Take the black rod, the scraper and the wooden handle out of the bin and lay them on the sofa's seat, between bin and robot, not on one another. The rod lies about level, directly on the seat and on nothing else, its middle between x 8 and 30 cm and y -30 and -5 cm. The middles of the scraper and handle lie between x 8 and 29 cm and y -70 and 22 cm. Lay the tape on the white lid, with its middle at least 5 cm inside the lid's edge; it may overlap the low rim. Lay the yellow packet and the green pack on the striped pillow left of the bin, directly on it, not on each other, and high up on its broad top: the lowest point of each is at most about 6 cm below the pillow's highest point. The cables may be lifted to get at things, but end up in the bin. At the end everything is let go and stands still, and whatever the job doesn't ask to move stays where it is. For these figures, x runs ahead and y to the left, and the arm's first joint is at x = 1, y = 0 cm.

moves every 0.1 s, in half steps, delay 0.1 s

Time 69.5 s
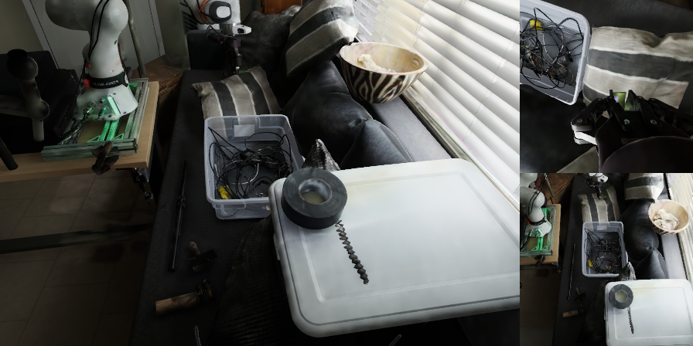C540 R470668638505598480455520587038e394531592

R513556620499492498490
R516564603
R517568593
R513558581
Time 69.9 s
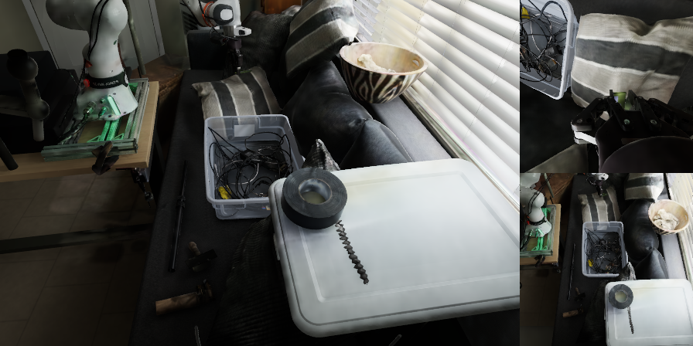C540 R470675651506598480453520586038e396542596

R507548573
R504532561
R500518552
R497506544
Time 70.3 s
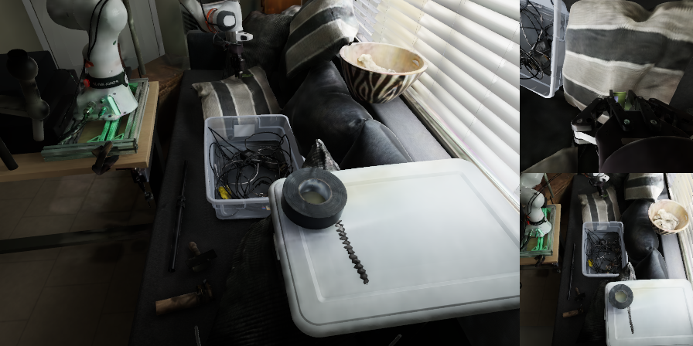C540 R472683656506598480453521586038e399552598

R496500539
R495500538
R493502535
R494502533
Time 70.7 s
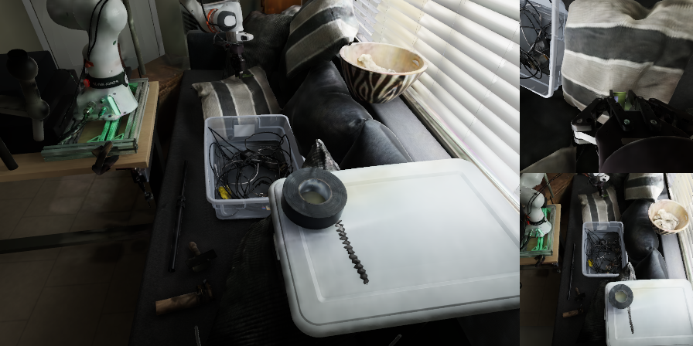C540 R472683657506598479453521586038e399554598

R497500531
R498498528503496498520
R499498523503496498520
R498498514503498498520
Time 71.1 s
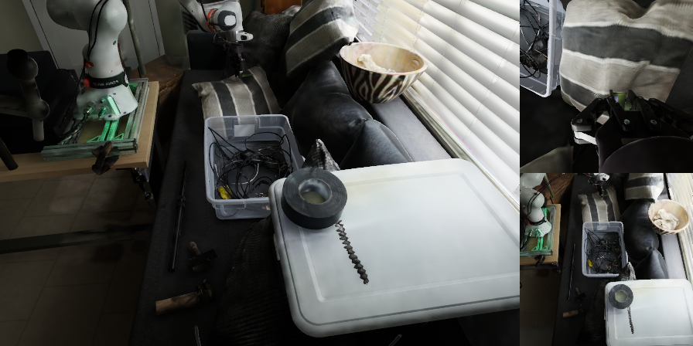C540 R472683660506598479452521585041e399556598

R499498506502498499513
R503496498
R507494495
R508494494
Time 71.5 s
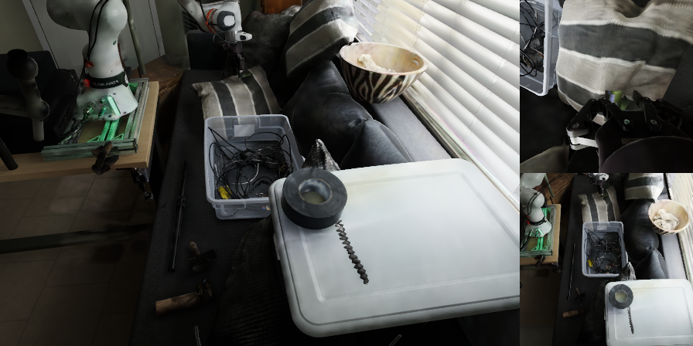C540 R471684662506598480451521585057e399557599

R507494495
R504494495
R499496496
R498496497
